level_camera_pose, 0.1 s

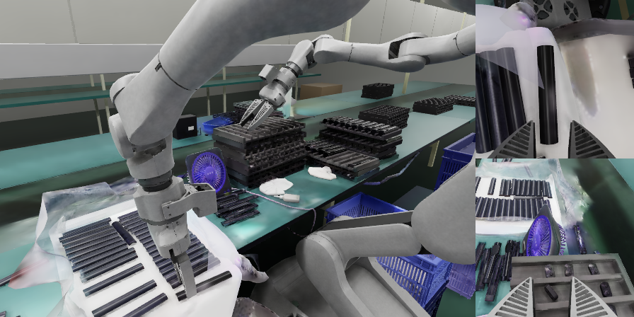R 35 260 1010, -64 70 -32, -55 -12 83, 42. L -106 455 466, 13 99 6, 49 -1 -87, 39. Camera 490, 0 36 93, 100 0 0
R509565503436570468445488583042 L474614367513599506549499413039

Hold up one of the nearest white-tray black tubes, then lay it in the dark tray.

R509565503436570468445488583043 L473614368513599507549500413041
